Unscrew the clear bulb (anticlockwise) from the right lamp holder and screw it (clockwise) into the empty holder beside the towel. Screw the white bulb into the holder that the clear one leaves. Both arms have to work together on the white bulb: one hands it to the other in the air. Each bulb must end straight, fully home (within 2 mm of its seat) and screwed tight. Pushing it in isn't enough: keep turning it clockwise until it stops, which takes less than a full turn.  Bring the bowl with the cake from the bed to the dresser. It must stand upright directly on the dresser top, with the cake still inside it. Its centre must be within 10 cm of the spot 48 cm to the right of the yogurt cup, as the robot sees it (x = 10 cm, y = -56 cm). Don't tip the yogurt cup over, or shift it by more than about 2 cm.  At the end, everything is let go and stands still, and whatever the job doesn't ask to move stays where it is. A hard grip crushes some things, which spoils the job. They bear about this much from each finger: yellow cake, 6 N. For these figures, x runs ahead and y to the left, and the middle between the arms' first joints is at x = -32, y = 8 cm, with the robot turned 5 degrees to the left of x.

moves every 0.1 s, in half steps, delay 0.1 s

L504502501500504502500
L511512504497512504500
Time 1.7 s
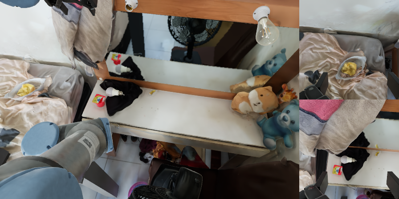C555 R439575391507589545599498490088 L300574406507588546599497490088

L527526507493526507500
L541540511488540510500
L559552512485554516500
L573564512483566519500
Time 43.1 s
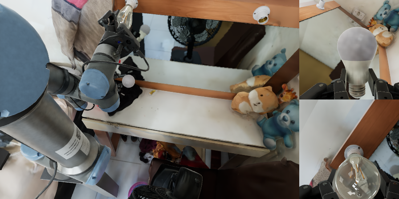C555 R472584400518496598552585494064 L468657391598497519514582445035

R500500500496502475490
hold
hold
R500500500500500502514
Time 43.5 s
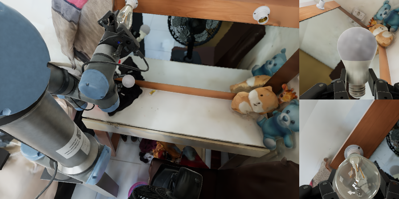C555 R472584400519496598556582493063 L468657391598497519514582445035

R500500500500500502513
R500500500500500502513
R500498500500500500508
hold
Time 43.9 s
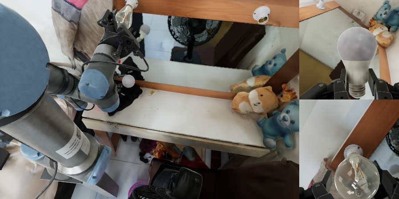C555 R472584400519496598556583493076 L468657391598497519514582445035

hold
hold
hold
R500500500500500500511
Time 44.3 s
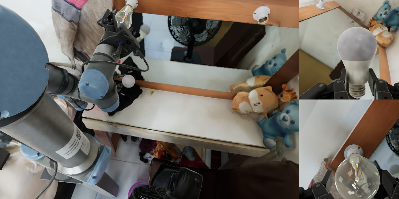C555 R472584400519496598556583493076 L468657391598497519514582445035

R500500500500500502511
R500500500500500502510
hold
hold
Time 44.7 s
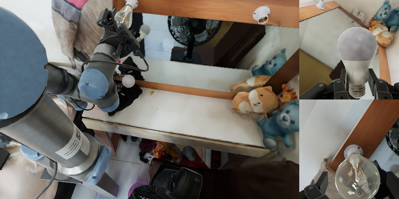C555 R472584400519496598555583493087 L468657391598497519514582445035

hold
R503502492498498498500
R507510471489498492500
R510520443480496486500
R506528416472496485500
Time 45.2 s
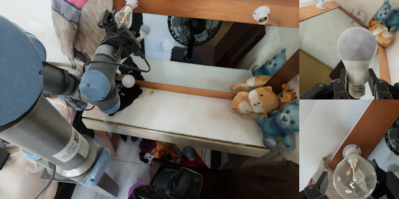C555 R473585398518499598558581490087 L468657391598497519514582445035

R500532407472494487500
R492528414475494490500
R492520440485494493500
R495510471492498497500
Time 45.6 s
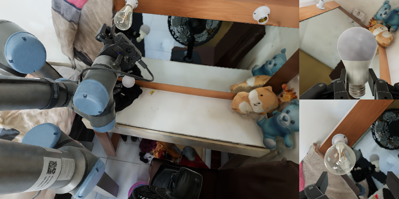C555 R473590382515514598564574480087 L468657391598497519514582445035

R499504492
R498502500
hold
hold
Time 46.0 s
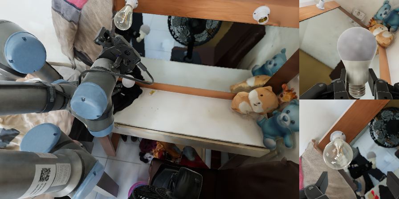C555 R473590380514516598565573479087 L468657391598497519514582445035

hold
hold
R502516502495498503500
R508556512482494509500
R515614521466488521500
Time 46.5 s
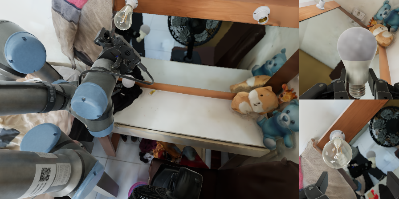C555 R473592380514518597564573478087 L468657391598497519514582445035

R515660521452484532500
R509686508448480546500
R500688490450480554500
R494672477457480560500
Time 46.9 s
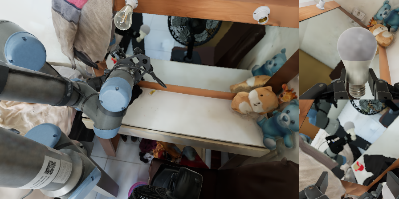C555 R475621383497546589551577462087 L468657391598497519514582445035

R487640471466486557500
R486602473478490549500
R489562482486496532500
R495526493495498515500
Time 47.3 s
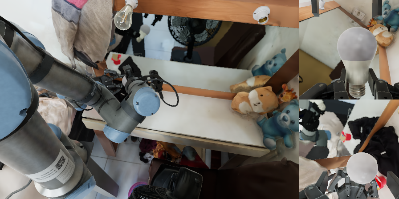C555 R472645378472557577527582449087 L468657391598497519514582445035

R500506500
hold
hold
hold
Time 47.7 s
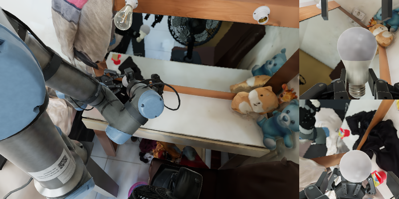C555 R472647377469557576524582448087 L468657391598497519514582445035

hold
R498508512
R490524535
R483540554
R481538550
R489522527
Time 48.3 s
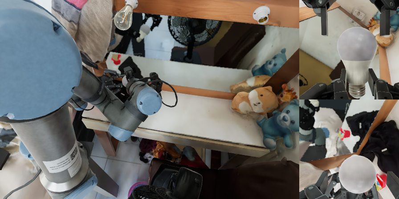C555 R470651384469557576524582449087 L468657391598497519514582445035

R497506508
hold
hold
hold
R500500500500500500460
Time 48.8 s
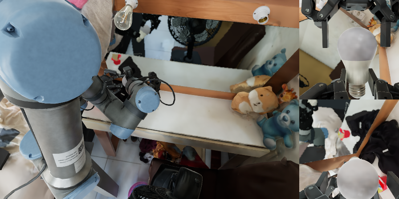C555 R469653386469557576524582449087 L468657391598497519514582445035

R500500500500500500460
R500500500500500500460
R500500500500500500460
R500500500500500500460
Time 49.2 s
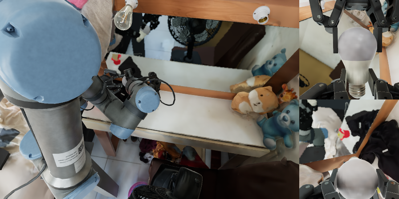C555 R469653386469557576524582448060 L468657392598497520514582445035

R500500500500500500460
R500500500500500500460 L500500498500500500540
L500500498500500500540
L500500498500500500540
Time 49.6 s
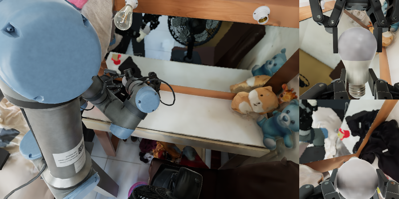C555 R469653386469557576524582448060 L468657391598497520514582445038

L500500500500500500538
L500500500500500500526
L500500500500500500514
hold
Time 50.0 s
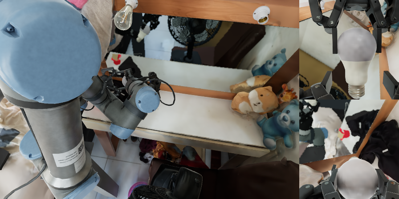C555 R469653386469557576524582448060 L468657391598497519514582445079

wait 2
L495504505496498501500
L480516513486492510500
L455536525470484521500
L428556528458476531500
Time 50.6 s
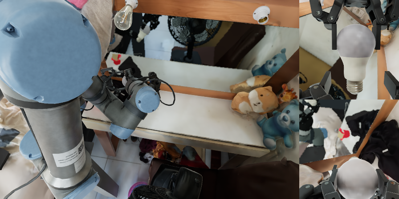C555 R469653386469557576524582448060 L466659392597501522512579441080

L401576522447472540500
L376592501442468545500
L354600477439468548500
L342600451441468551500
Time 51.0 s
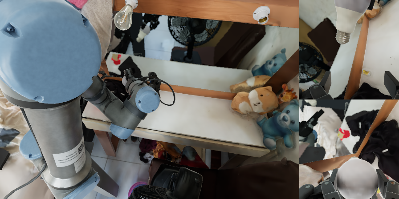C555 R469653386469557576524582448060 L448673394588534533507558419080

L339592432445470548500
L351576420452474543500
L379558427462480532500
L422532448476488520500
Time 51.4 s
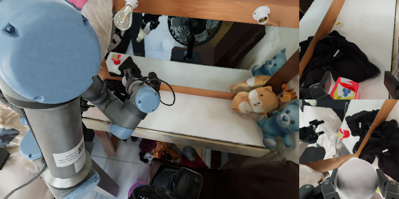C555 R469653386469557576524582448060 L420689382567568529510531406080

L466514476488496508500
L493502495
hold
hold
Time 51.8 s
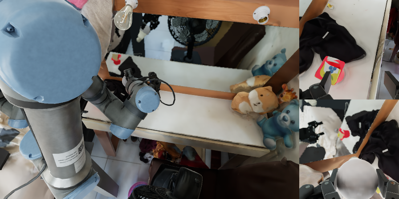C555 R469653386469557576524582448060 L413692377562574526511524404080

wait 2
R527486511507500493490
R599450527523502473490
R692402539544504445490
R762364522554506420490
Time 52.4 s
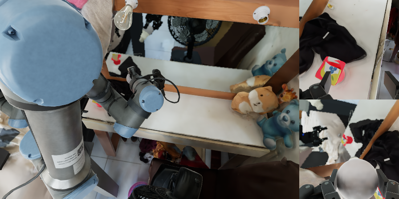C555 R480647389475553581532583455060 L413692377562574526511524404080

R684406505536504441490
R678404479528504440490
R660408464522506441490
R669402458523506437490
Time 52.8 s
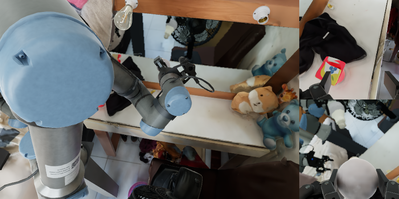C555 R516628389496538592564572473060 L413692377562574526511524404080

R573456474511504471490
R517490493503500492490
hold
hold
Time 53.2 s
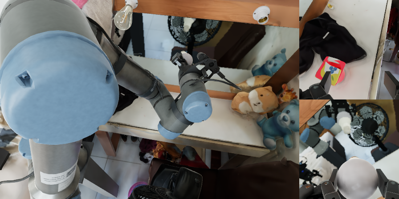C555 R531619385505531595576560477060 L413692377562574526511524404080

hold
R508498501501500496490
R530486505503498484490
R566466507508496467490
R598446508511494449490
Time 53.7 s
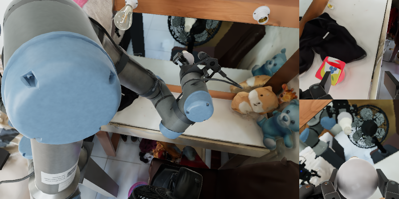C555 R534617386506529595580556478060 L413692377562574526511524404080

R621434506513492433490
R634424500511494421490
R641420492513494413490
R641418483511496409490
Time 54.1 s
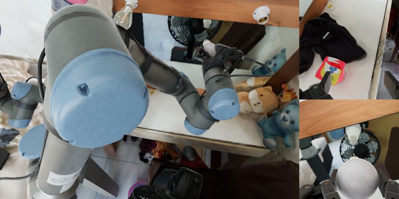C555 R556605386512518598597519484060 L413692377562574526511524404080

R634424474508496406490
R621428468506500408490
R604436461505502412490
R586446460504502419490
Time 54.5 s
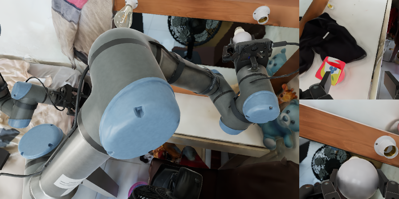C555 R579591382517504598592463486060 L413692377562574526511524404080

R569460463502502431490
R550472470500502449490
R530484481499502469490
R512494490500502486490
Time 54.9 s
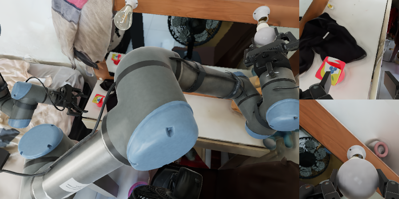C555 R591584376518496598570431484060 L413692377562574526511524404080

R505498497
hold
hold
hold
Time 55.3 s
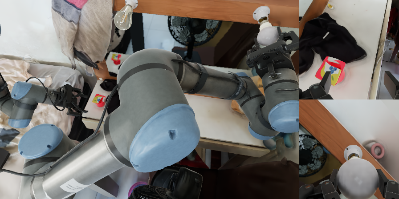C555 R592583375518495598567428484060 L413692377562574526511524404080

hold
R501502506
R502502512
R502502514
R502500514
R502500514
R502500514
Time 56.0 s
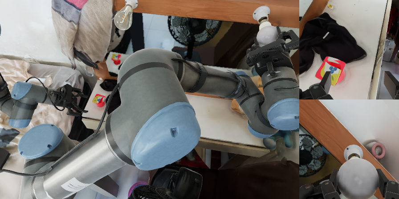C555 R592583377519495598567428483060 L413692377562574526511524404080

R502500512
R502500511
R502500512
R502500511
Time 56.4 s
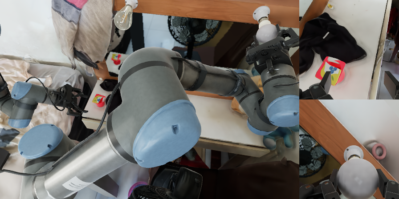C555 R593583379519495598567428483060 L413692377562574526511524404080

R501500508
R501500506
R501502506
R501502508
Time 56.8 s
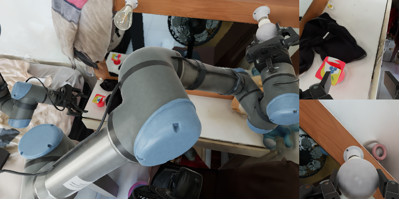C555 R593583381519495598567428483060 L413692377562574526511524404080

R501502506501498516490
R501502504505498533490
R499502504508496546490
R498500502509498544490
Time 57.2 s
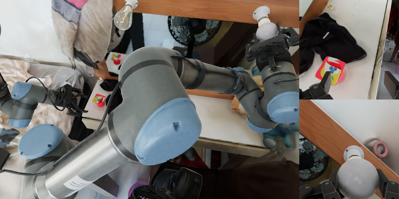C555 R593583381519495598576437483060 L413692377562574526511524404080

R497500504509498544490
R498498502509498544490
R497498504508498546490
R498498502509498544490
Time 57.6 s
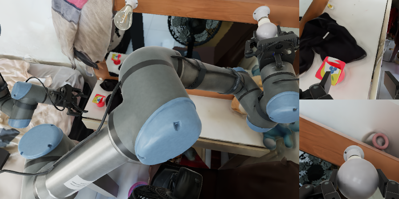C555 R593584382519495598590462481060 L413692377562574526511524404080

R500500502509498544490
R500498502509498544490
R500500502509498544490
R500500502508498546490
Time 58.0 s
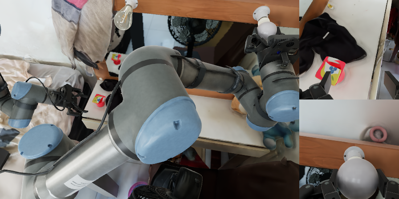C555 R593583382519495598598489481060 L413692377562574526511524404080

R500500502508498546490
R500500502508498546490
R500500502509498544490
R500500502509498544490
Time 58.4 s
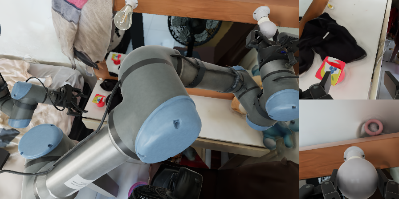C555 R593584383519495598597518482059 L413692377562574526511524404080

R500500502509498544490
R500500502509498544490
R500500502508498546490
R500500502508498546490
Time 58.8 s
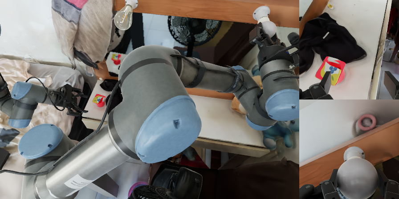C555 R593584383519495598588545485059 L413692377562574526511524404080

R500500502508498546490
R500500502509498544490
R500500502509498544490
R500500502509498544490
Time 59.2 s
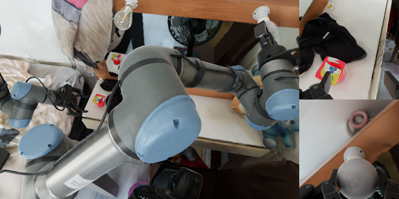C555 R593584383519495598572569489059 L413692377562574526511524404080

R500500502508498546490
R500500502508498546490
R500500502508498546490
R500500500500500500490
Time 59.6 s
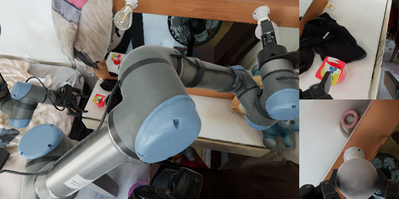C555 R593584383520495598553584493059 L413692377562574526511524404080

hold
R503506492496500477490
R505504495495502471490
R508510487496502475490
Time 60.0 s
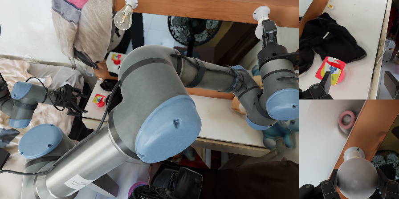C555 R593584383519495598549587495060 L413692377562574526511524404080

R506510489
R506510489500500502517
R506510491499500504517
R506510491499500504517
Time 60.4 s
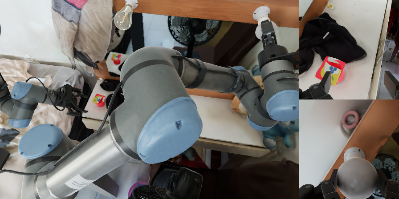C555 R594584383519495598554584494062 L413692377562574526511524404080

R503508494500502502511
hold
hold
hold
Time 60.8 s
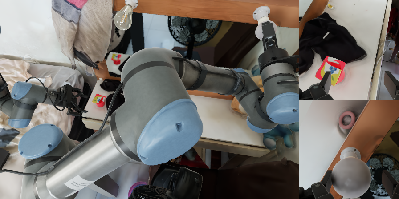C555 R595585382520495598552585493076 L413692377562574526511524404080

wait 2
R497494506
R496490513500498500500
R495488517
R498492512
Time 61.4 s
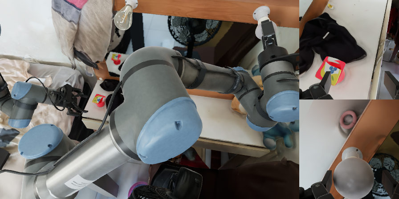C555 R594584383519495598553585494076 L413692377562574526511524404080

R499496506
hold
hold
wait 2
R500498498500498500460
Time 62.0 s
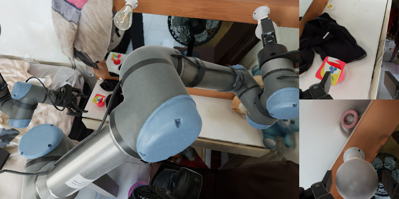C555 R594584384519495598553585494076 L413692377562574526511524404080

R500498498500498500460
R500500498500498500460
R500504500500500500460
R500504500500500500460
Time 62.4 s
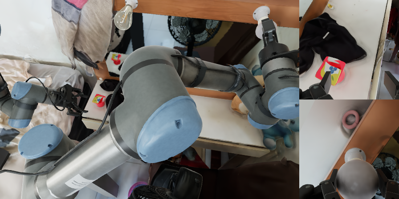C555 R594583384518495598553585494060 L413692377562574526511524404080

R500504500498500500460
hold
hold
hold
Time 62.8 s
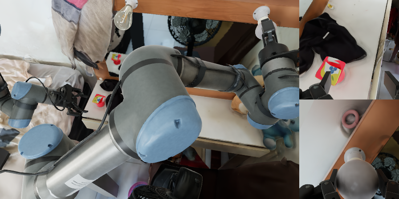C555 R594583384518496598553584494060 L413692377562574526511524404080

hold
R500502500507498540490
R500502500515496578490
R500502500521496605490
R500500500519496603490
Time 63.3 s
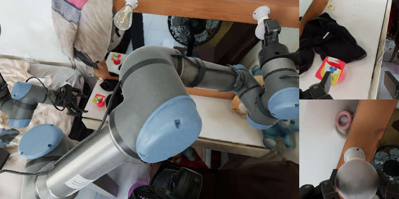C555 R594583384518496598526596499061 L413692377562574526511524404080

R500500500519496603460
R500498502519496603460
R500498500513498565460
R500498502506498527490
